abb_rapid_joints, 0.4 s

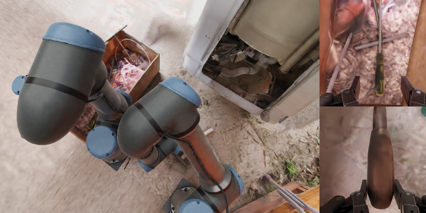R joints -14 -139 -141 17 96 57, 187 135 64, -8 14 -99, 33 -93 -16, 39. L joints 23 -91 -146 -51 83 101, 56 491 240, 23 -23 -95, 18 -94 28, 61. Camera 76 1 1232, 20 15 -97, 60 -80 0
T_ROB_R: MoveAbsJ [-13.6,-139.0,-141.3,16.9,96.2,56.6], vmax, fine, tool0;
T_ROB_R: g_MoveTo 39.1;
T_ROB_L: MoveAbsJ [23.2,-90.5,-145.8,-51.4,83.0,101.1], vmax, fine, tool0;
T_ROB_L: g_MoveTo 60.8;

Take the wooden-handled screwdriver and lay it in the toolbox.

T_ROB_R: MoveAbsJ [-32.4,-127.6,-138.5,9.4,118.2,34.2], vmax, fine, tool0;
T_ROB_R: g_MoveTo 0.0;
T_ROB_L: g_MoveTo 60.3;
